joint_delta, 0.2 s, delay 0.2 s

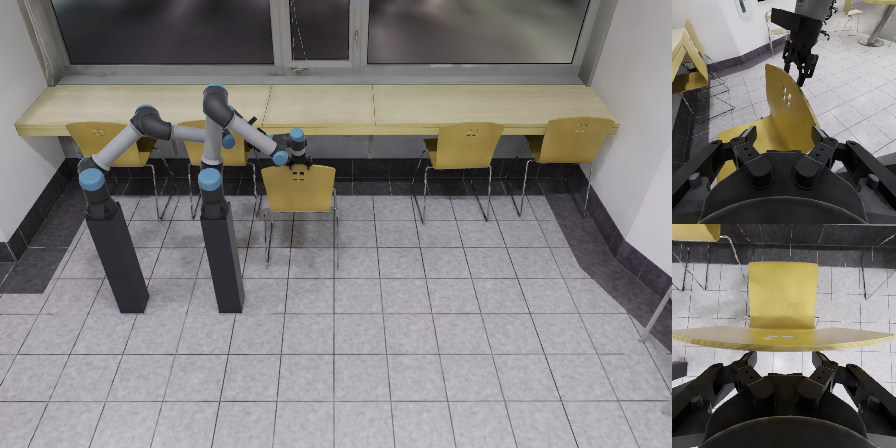R joints -262 -80 122 -135 -72 -83, 274 -738 91, 30 1 -95, 2 -100 0, 85. L joints -244 -33 56 -151 -125 40, 395 -534 163, -29 -71 -64, -90 43 -7, 85. Camera -2283 -935 1819, 77 0 -64, 0 -100 0

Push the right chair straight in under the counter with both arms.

R543503503478499552500
